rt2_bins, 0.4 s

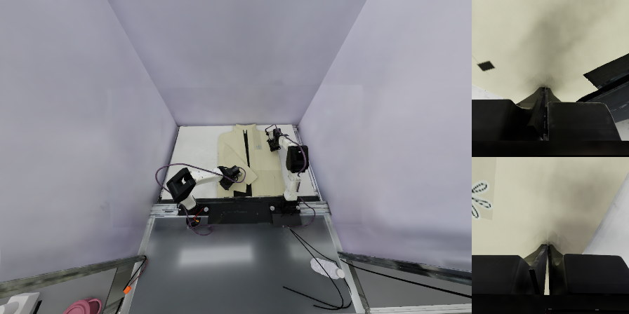R 464 -288 26, 39 6 -92, 30 -95 6, 0. L 142 88 23, 8 -11 -99, -70 -72 3, 0. Camera -153 16 959, 51 0 -86, -1 -100 -1

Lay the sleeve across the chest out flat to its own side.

0 128 111 127 125 128 126 255 129 111 127 129 129 128 255
